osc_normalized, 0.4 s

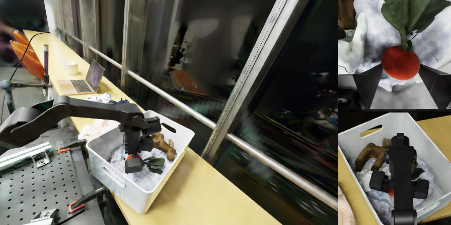R 486 -52 54, 6 0 -100, -31 -95 -2, 70. Camera 292 -401 545, 61 63 -48, 78 -58 22

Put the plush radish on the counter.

[0.000, 0.004, 0.181, -0.005, -0.041, -0.002, 0.32]
